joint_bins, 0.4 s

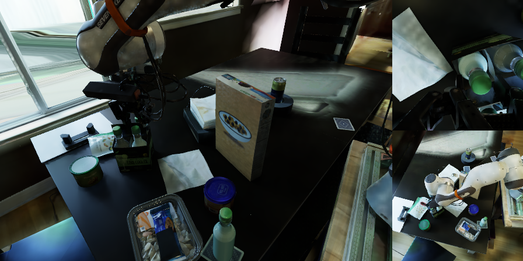R joints 42 48 -35 -87 34 124 66, 679 190 159, -1 4 -100, 93 38 1, 45. Camera 193 510 545, 50 -64 -59, -80 -60 -4

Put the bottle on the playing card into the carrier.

134 115 122 122 124 121 130 203
